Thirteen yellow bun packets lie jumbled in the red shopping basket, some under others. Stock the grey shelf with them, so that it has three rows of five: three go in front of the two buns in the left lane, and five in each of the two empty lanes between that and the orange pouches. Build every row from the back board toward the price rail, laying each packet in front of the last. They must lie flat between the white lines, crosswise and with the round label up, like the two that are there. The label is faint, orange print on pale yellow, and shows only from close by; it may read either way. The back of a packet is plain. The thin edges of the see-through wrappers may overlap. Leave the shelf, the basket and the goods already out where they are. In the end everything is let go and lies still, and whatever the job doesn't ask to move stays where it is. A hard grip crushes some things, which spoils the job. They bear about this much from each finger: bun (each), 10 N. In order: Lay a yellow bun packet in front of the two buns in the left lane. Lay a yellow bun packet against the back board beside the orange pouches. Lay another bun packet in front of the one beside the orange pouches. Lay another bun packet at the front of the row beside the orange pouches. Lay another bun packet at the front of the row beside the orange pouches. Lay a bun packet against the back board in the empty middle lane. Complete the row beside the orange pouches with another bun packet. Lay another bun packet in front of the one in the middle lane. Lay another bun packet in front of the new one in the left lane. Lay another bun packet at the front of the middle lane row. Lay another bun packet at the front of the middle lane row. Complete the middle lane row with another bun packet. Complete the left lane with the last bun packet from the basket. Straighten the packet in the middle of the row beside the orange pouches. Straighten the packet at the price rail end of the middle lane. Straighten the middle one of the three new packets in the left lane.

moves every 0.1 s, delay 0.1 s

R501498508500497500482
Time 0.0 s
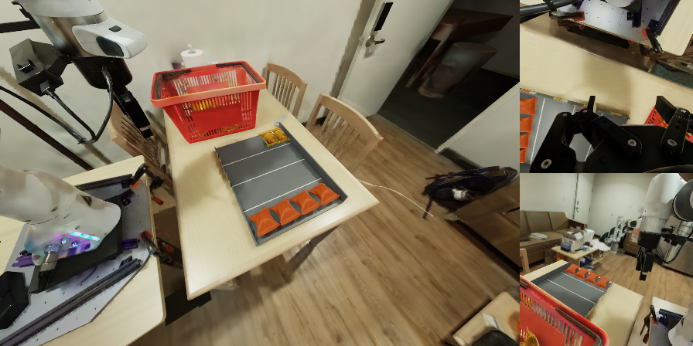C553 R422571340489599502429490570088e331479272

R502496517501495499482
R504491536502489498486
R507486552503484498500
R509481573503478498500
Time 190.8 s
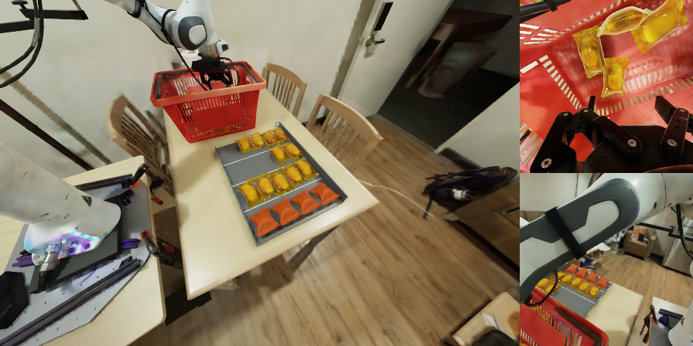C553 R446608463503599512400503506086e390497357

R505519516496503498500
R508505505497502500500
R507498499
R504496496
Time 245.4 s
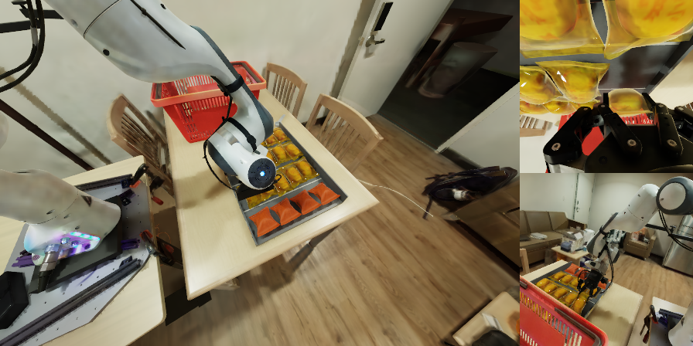C553 R475635365470570565409500459052e423494321

hold
hold
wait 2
R501500500500500499510
R501499500500500499510
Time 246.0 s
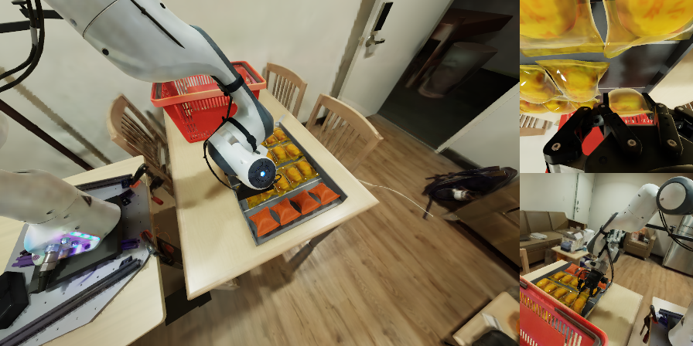C553 R475634365470569566409500459053e423494321

R501499500500500499507
R501499500
R502493496
R503486493
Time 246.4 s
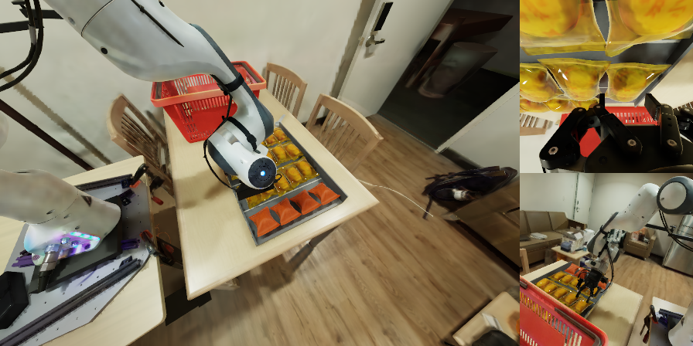C553 R476634365471569566409500459062e422493321

R505471487
R506458483
R501444501495500498500
R494436520492501496500e451458487
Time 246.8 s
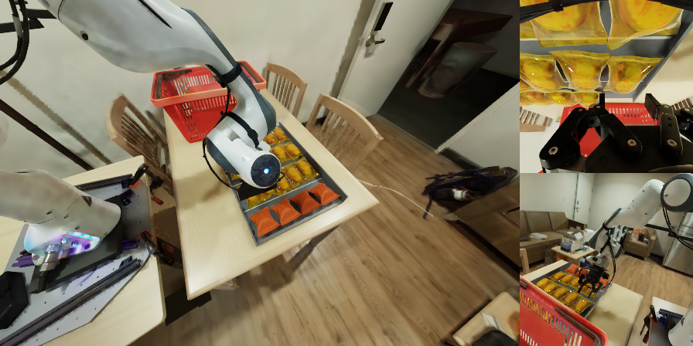C553 R478627362471570565409501458062e419490319

R484435545488501494525e440456493
R477438561485501492525
R473443569483502491522
R472446569483502490512
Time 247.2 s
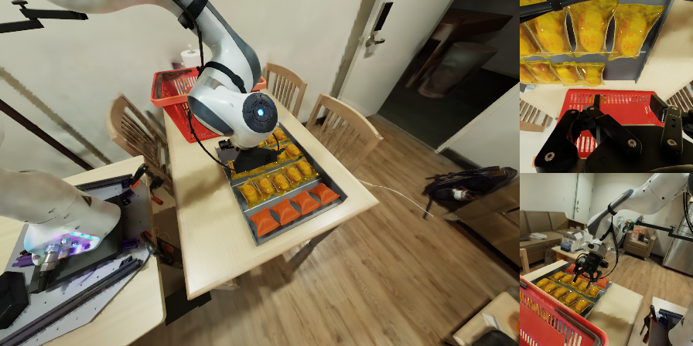C553 R475608373473577558410501457079e405479317

R475448567483503490500
R478449564484503490500
R481450564484503490500
R484451566485503490500
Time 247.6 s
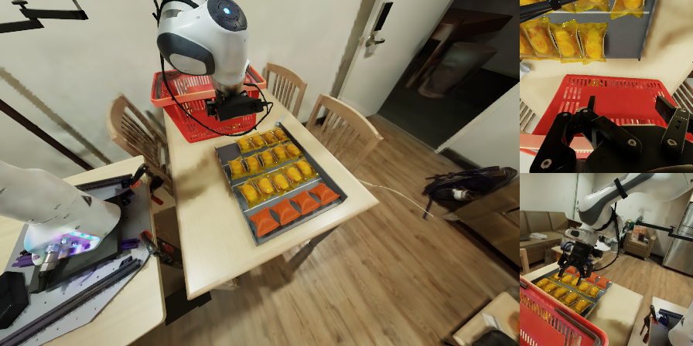C553 R467593392479587545410501456087e391473317

R487455572485503489500
R488460578485503489500
R488473585485503490500
R487485590485503491500
